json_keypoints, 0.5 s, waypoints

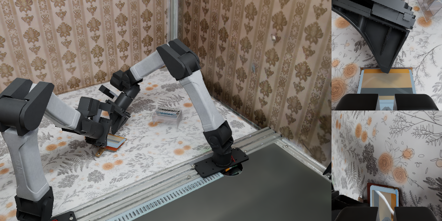R 315 -28 30, -16 73 -66, 44 -54 -71, 0. L 269 29 15, 46 -56 -69, -77 -64 0, 0. Camera -630 252 762, 74 -39 -55, -47 -88 0
{"right": {"points": [334.3, -115.7, 108.9, 310.6, -22.1, 36.9, 319.4, -33.0, 22.7]}, "left": {"points": [213.4, 96.2, 97.9, 261.4, 23.0, 15.1, 276.8, 35.8, 15.2]}}

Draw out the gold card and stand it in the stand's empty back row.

{"right": {"points": [334.6, -114.8, 110.0, 310.4, -21.7, 37.6, 319.4, -32.6, 23.4]}, "left": {"points": [215.5, 93.6, 95.6, 263.6, 20.3, 13.0, 279.0, 33.1, 13.1]}}
